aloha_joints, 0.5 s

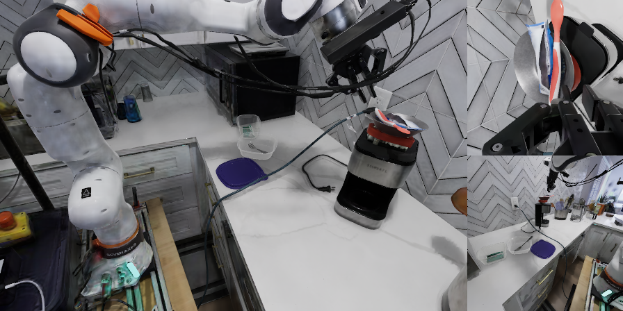R joints -6 -5 -9 -100 -15 129 -71, 640 -210 387, 47 -34 -81, -72 37 -58, 20. Camera 118 -553 593, 35 74 -57, 90 -44 -2
[-0.100, -0.088, -0.158, -1.739, -0.253, 2.250, -1.234, 0.22]

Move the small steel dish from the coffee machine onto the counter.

[-0.111, -0.044, -0.156, -1.788, -0.278, 2.359, -1.158, 0.23]
